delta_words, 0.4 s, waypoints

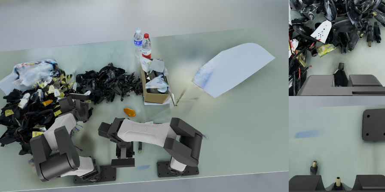R -97 788 213, 1 99 -16, -100 1 -5, 14. L -344 822 384, 6 76 64, 99 2 -12, 3. Camera 844, -1 85 53, 100 2 0

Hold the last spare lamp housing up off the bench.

R tipaway 0 close 14 L right 1 up 2 near 1 tipaway 0 open 2
